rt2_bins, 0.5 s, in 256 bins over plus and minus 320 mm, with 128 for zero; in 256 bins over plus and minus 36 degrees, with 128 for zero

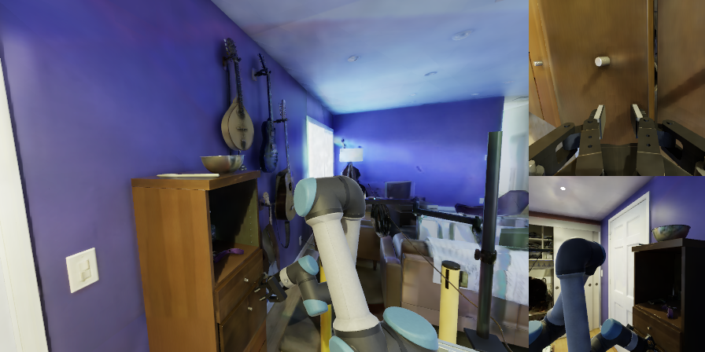R 525 -160 62, 78 0 -62, 62 -4 78, 30. Camera 95 615 677, 44 -89 -10, -90 -44 -5

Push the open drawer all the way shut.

0 131 128 128 128 128 128 164
